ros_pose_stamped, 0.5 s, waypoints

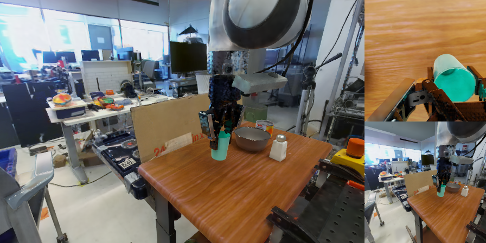R 528 100 89, 0 1 -100, -3 100 1, 48. Camera 255 423 294, 76 -56 -33, -59 -81 -1
pose: {position: {x: 0.5277, y: 0.1003, z: 0.0893}, orientation: {x: -0.013, y: 1.000, z: 0.004, w: 0.002}}
gripper: {position: 0.0481}

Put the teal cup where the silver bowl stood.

pose: {position: {x: 0.5701, y: 0.1628, z: 0.0825}, orientation: {x: -0.001, y: 1.000, z: -0.002, w: -0.001}}
gripper: {position: 0.0081}
